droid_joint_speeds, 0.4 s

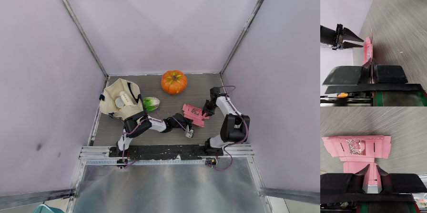R joints -5 86 59 -53 -3 21, 257 -308 73, 17 3 -98, -43 -90 -11, 21. L joints -66 119 60 37 15 66, 203 -205 65, 11 -93 -36, -54 25 -80, 2. Camera -170 16 951, 50 2 -87, -1 -100 -3

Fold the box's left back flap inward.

[0.51, 0.24, 0.26, -0.13, 0.35, 0.43, 0.69, 0.00, 0.00, 0.00, 0.00, 0.00, 0.00, 1.00]
